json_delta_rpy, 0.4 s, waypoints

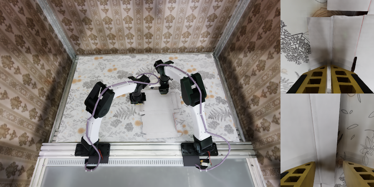R 399 -126 17, -2 -1 -100, 100 7 -2, 39. L 299 39 14, 1 -7 -100, 8 -99 7, 0. Camera -169 0 946, 50 3 -86, 0 -100 -3

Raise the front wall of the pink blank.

{"right": {"position": {"x": -1.8, "y": -0.7, "z": -4.8}, "rotation": {"roll": -0.1, "pitch": 0.4, "yaw": 0.0}, "grip": 0.43}, "left": {"position": {"x": 0.0, "y": 0.1, "z": 0.0}}}
